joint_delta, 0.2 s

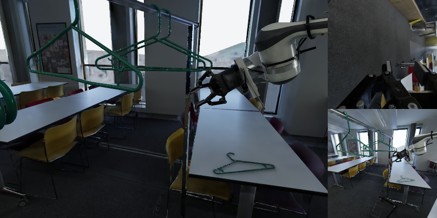R joints 10 -20 2 -124 68 130 17, 539 261 557, 38 80 -46, 40 30 86, 42. Camera 56 728 710, 79 -55 -28, -57 -82 1

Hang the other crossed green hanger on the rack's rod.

R474487506464442516567501
